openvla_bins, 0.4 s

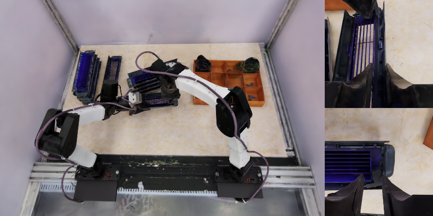R 35 -47 972, 1 9 100, 100 -10 -1, 27. L -67 -7 979, 96 1 27, 9 94 -33, 18. Camera 956, -6 -48 -88

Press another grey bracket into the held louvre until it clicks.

132 128 129 131 132 127 77 128 128 128 128 128 128 0
